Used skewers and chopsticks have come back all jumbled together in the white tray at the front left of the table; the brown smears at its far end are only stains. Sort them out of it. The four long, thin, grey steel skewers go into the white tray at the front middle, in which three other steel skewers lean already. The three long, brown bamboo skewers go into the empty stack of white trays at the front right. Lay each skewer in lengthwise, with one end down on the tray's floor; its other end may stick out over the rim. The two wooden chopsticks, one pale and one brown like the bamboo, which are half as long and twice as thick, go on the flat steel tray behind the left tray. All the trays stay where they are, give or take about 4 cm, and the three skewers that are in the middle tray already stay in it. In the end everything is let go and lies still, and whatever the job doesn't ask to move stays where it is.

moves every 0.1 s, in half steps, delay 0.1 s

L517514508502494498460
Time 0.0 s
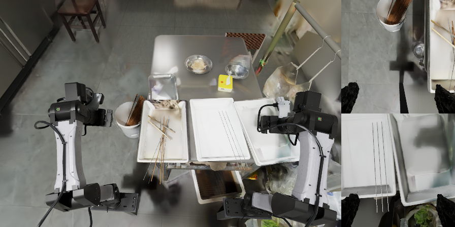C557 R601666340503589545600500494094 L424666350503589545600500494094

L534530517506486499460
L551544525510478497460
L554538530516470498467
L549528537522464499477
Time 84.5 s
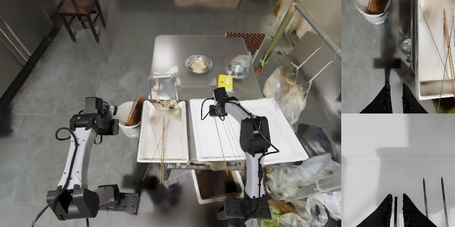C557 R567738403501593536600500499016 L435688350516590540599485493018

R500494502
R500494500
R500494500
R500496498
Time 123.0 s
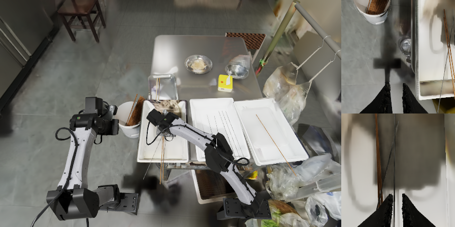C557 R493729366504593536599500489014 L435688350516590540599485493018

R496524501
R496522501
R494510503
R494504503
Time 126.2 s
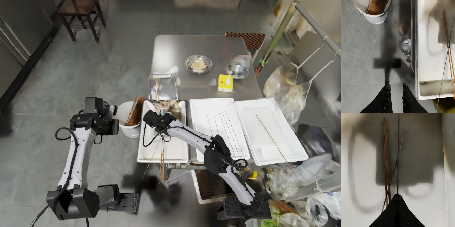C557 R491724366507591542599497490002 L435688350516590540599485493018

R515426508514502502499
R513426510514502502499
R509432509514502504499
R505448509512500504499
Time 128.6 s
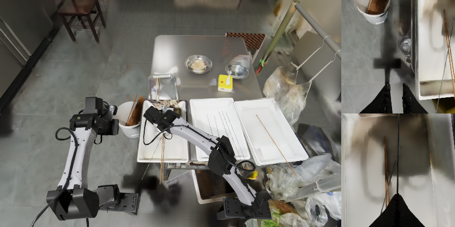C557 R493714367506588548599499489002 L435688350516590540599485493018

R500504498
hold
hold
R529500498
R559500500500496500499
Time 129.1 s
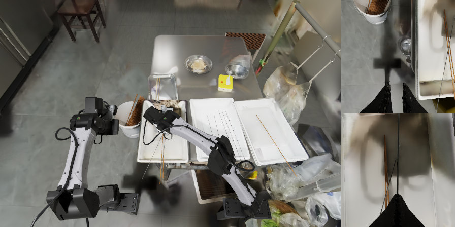C557 R494716366508588546599497490002 L435688350516590540599485493018

R578486503502494502499
R574440522514494516499
R562414535521492523499
R532420533521492523499
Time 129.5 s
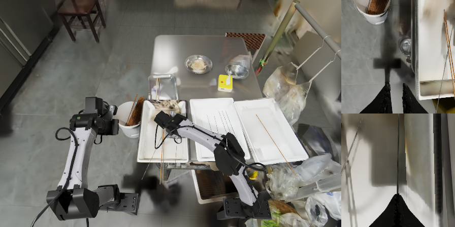C557 R511722363513591540599489492002 L435688350516590540599485493018

R530436528519490521499
R541452524516490516499
R562458517512490514499
R545446524516494516499
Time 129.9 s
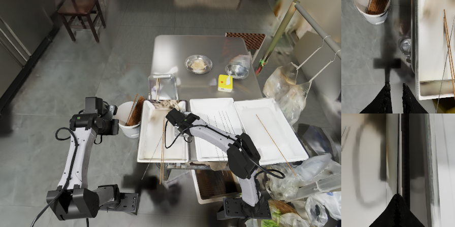C557 R521721364511591540599490495002 L435688350516590540599485493018

R543442526518492517499
R545446524518490517499
R560450520516488514499
R543448522516492514499
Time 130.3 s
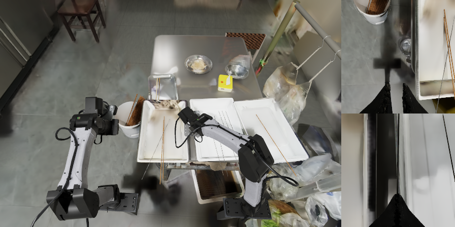C557 R533721364508591540600492498002 L435688350516590540599485493018

R545448526518492515499
R547452525518490515499
R562456519516488512499
R545452522516490512499
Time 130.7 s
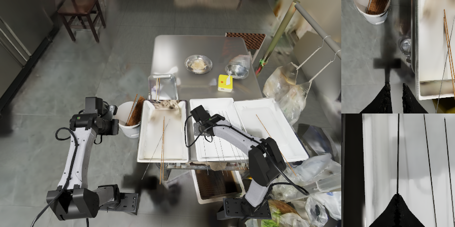C557 R545720364506592539600493500002 L435688350516590540599485493018

R531476524511490512499
R517500525504490513499
R514514518499492510499
R506522517497494510499
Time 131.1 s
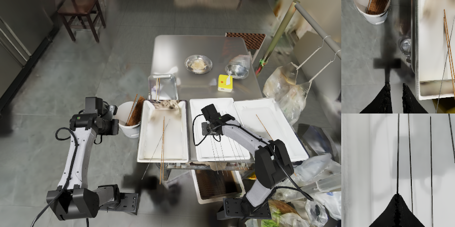C557 R552722365504593537600495502002 L435688350516590540599485493018

R496528518497496508499
R488528516497496508499
R488522516499498508499
R489508519503498508499
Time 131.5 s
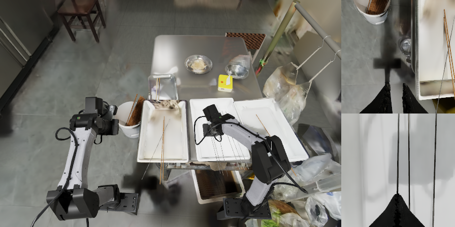C557 R552728364503595530600496504002 L435688350516590540599485493018

R489502523507500507499
R489500523509500507499
R489502523511500508499
R491504521511500508499
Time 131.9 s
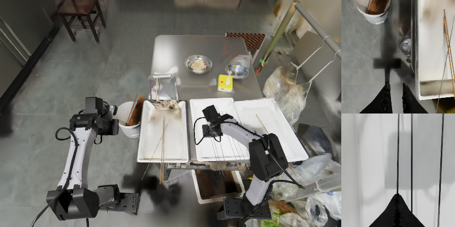C557 R552731364503596529600496504002 L435688350516590540599485493018

R491508519509500507499
R491504519509500507499
R491500519509500507499
R492498515507500505499
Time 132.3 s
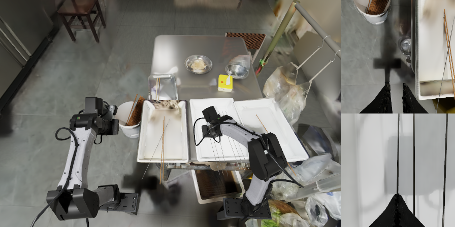C557 R552732365502595530600497504002 L435688350516590540599485493018

R494496515507500505499
R494496513507500505499
R494496513505500505499
R494496513505500505499
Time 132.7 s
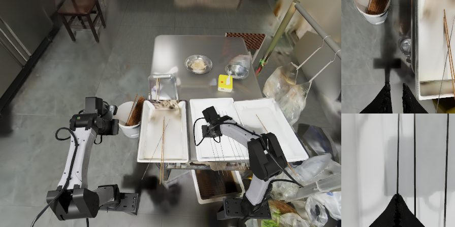C557 R551733365501595531600497504002 L435688350516590540599485493018

R496494512505500505499
R497494510
R497494506
R498496502
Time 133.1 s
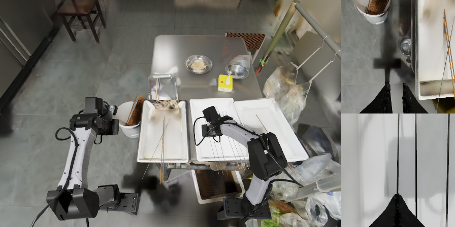C557 R551732367500595533600499504002 L435688350516590540599485493018

hold
hold
hold
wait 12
R500496500500500500518
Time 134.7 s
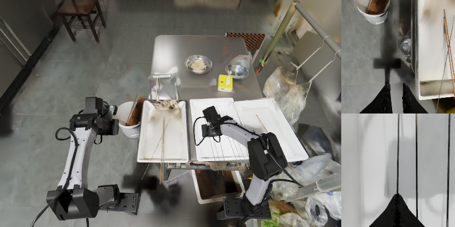C557 R551732367499594533600499504002 L435688350516590540599485493018

R500496500500500500518
R500496500500500500512
hold
hold
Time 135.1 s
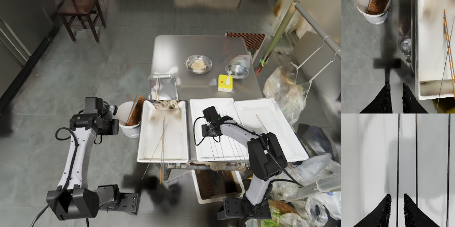C557 R551732367499594533600499504018 L435688350516590540599485493018

hold
R500482502504500501500
R497466506508500503500
R497436508517500506500
R497414510521500507500
R481398503527502512500
R468396498529504512500
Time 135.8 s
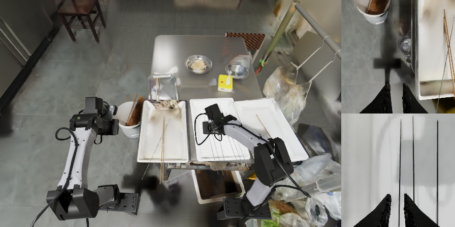C557 R550719369495590544600504504018 L435688350516590540599485493018

R446430484517510510500
R427464476505516509500
R423488475497522508500
R426492480495528507500
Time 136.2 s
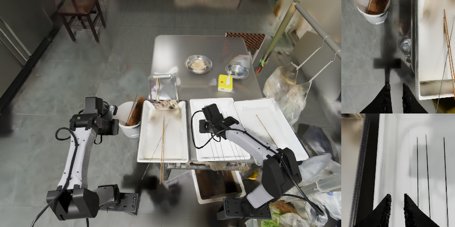C557 R538709364488586550599511506018 L435688350516590540599485493018

R428500482493530505500
R430512480492530503500
R457516488492526499500
R459514488494526499500
